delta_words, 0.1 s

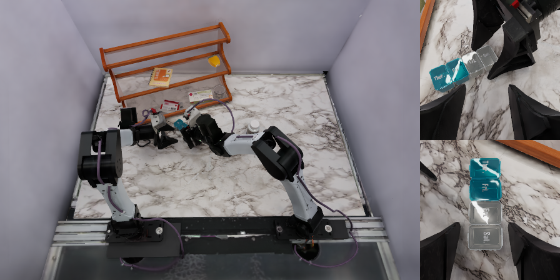R -75 939 556, -62 49 61, 70 -1 72, 65. L -141 894 524, 92 26 28, 29 0 -96, 57. Camera 962, 1 87 49, 100 -1 0

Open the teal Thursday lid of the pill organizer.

R left 1 up 2 away 1 tipleft 1 close 1 L right 0 tipaway 0 close 1
